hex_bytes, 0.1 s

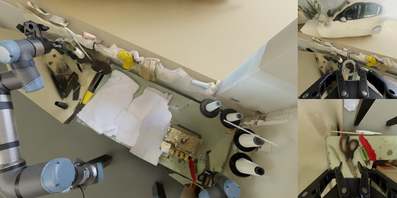R 416 1143 -235, 4 100 4, -91 2 42, 57. L -468 711 477, 7 77 64, 99 1 -11, 49. Camera 1215, 0 97 24, 100 0 0

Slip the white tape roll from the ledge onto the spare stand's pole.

8008008008008008005BC800800800800800800E48
